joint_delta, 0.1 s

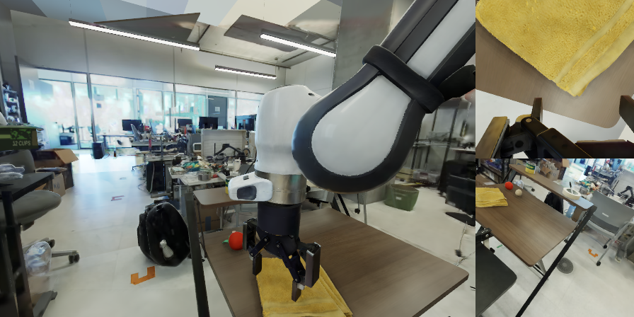R joints 19 41 12 -109 -15 147 -73, 522 318 84, -3 -1 -100, -92 -39 3, 81. Camera 266 513 372, 90 -39 -17, -39 -92 3

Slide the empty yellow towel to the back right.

R510511496497484525496499
